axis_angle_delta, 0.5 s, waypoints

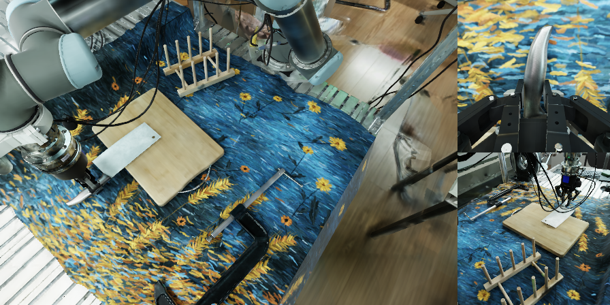R 741 -118 19, 0 4 -100, -3 -100 -4, 27. Camera 737 296 655, -41 -28 -87, -61 79 3

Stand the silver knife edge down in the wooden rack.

position: -3.7 0.9 4.6; rotation: 1.00 -0.08 0.00 37.3; gripper: 0.0
